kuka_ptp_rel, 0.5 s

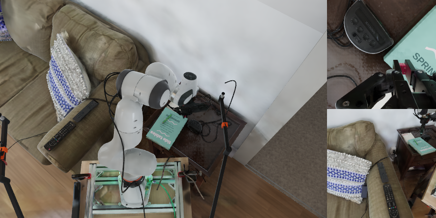R joints -15 28 -19 -132 10 149 -55, 372 -288 81, -19 3 -98, -21 97 7, 14. Camera -345 -155 1596, 45 0 -89, -2 -100 -1

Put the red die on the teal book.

PTP_REL {A1 0.05, A2 2.88, A3 1.91, A4 -1.84, A5 2.08, A6 3.96, A7 -0.05}
GRIP(0.4)
